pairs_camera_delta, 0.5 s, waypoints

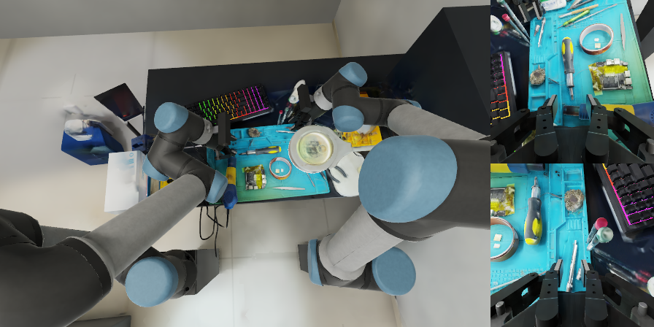R 185 -152 922, -44 36 82, -5 -93 38, 26. L -45 -63 830, 49 18 85, 3 98 -22, 40. Camera 898, -2 -32 -95

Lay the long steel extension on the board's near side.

R: position x=-9 y=+6 z=+9 rotation rx=+0.0 ry=+0.5 rz=+1.6 grip=+1 | L: position x=-99 y=+4 z=-44 rotation rx=-6.1 ry=-0.3 rz=+3.9
